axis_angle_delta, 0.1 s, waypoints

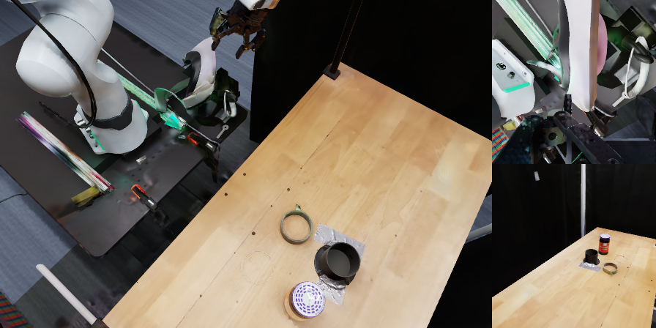R 124 304 215, -31 -37 -88, 60 64 -48, 66. Camera 593 -157 807, -31 36 -88, 75 66 1

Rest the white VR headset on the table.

position: -2.5 0.9 0.5; rotation: -0.01 0.85 -0.53 2.1; gripper: 7.0
